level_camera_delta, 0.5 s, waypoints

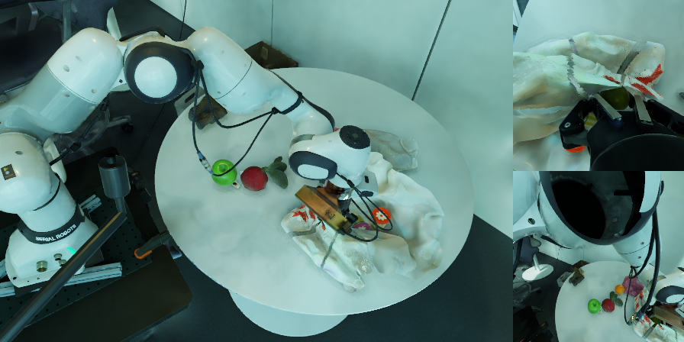R 207 965 607, -2 100 0, -66 -1 75, 61. Camera 999, 0 77 64, 100 0 0

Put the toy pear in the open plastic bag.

R505498502500500499460
